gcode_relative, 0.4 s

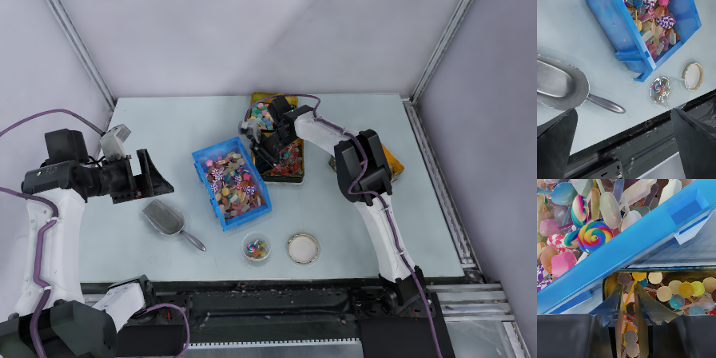R 397 33 46, -16 74 -66, 93 -10 -34, 10. L 232 267 224, 55 -50 -67, -15 -85 50, 84. Camera -142 16 859, 53 -2 -85, -3 -100 1

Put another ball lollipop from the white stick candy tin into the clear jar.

T1 G91 G1 X-1.0 Y-0.5 Z-6.0 A-0.6 B0.4 C0.3 S10.0
T2 G91 G1 X0.0 Y0.0 Z0.0 A0.0 B0.0 C0.0 S84.2
